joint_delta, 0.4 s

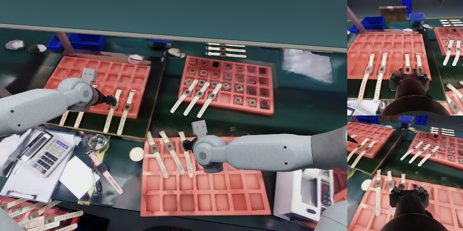R joints -128 -62 79 115 144 -2 45, 483 -32 75, 48 15 -86, 30 -96 0, 45. L joints 112 41 -59 -91 -135 26 -19, 620 347 128, 50 -2 -86, -5 -100 0, 45. Camera 118 3 877, 52 6 -85, 11 -99 0

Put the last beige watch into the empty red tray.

R594619470517484385449501 L387484556439472532488501
